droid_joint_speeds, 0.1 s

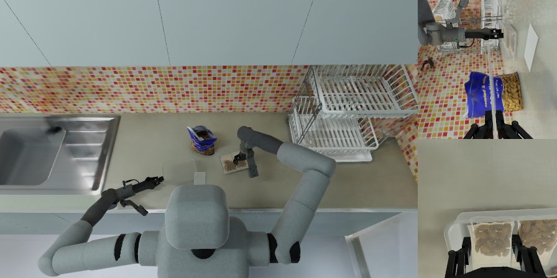R joints 100 35 -118 -84 -29 -52 45, 464 -178 42, 6 2 -100, -28 96 0, 54. L joints 17 70 17 -94 63 -45 47, 344 214 98, 38 -92 0, 0 0 -100, 5. Camera -120 -24 1184, 54 1 -84, 0 -100 -1

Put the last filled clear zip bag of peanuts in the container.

[0.00, 0.00, 0.00, -0.01, -0.01, 0.01, 0.00, 0.16, 0.00, 0.00, 0.00, 0.00, 0.00, 0.00, 0.00, 1.00]
